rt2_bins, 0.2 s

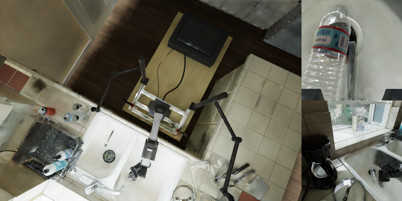R 527 102 -234, 51 -16 -84, -51 -84 -15, 28. Camera 136 -12 1233, -13 -7 -99, -46 89 0

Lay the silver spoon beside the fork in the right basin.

0 129 128 124 128 128 128 155
